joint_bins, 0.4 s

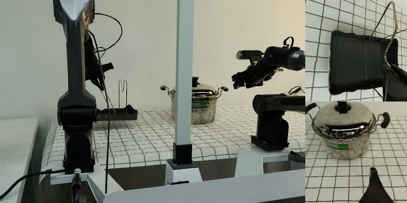R joints -3 13 -14 4 35 -5, 174 -303 192, 86 -3 -51, -3 -100 0, 44. L joints -3 84 -55 -33 35 9, 362 203 175, 50 -34 -79, 4 -91 42, 3. Camera -736 299 326, 95 -26 -19, -27 -96 1

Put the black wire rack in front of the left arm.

128 128 128 128 128 128 112 141 147 122 102 131 171 0
